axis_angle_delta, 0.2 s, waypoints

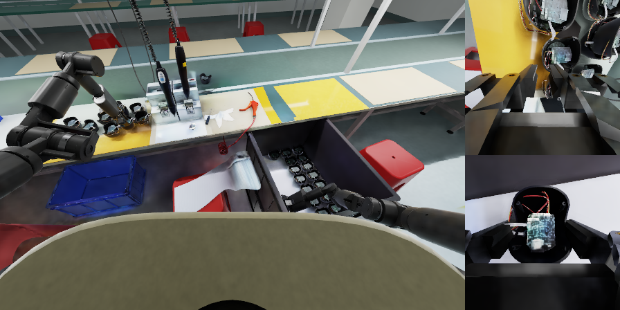R 423 -292 -349, -4 50 -87, 100 6 -1, 68. L 738 551 88, 28 10 -95, 87 38 30, 19. Base. Camera 117 0 640, 59 0 -81, 0 -100 0

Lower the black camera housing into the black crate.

right position: 0.0 0.0 0.0; rotation: -0.23 -0.89 -0.40 0.1; gripper: 6.4
left position: 0.0 0.0 0.0; rotation: 0.12 -0.25 -0.96 0.1; gripper: 2.1
base: 0.0 0.0 0.0
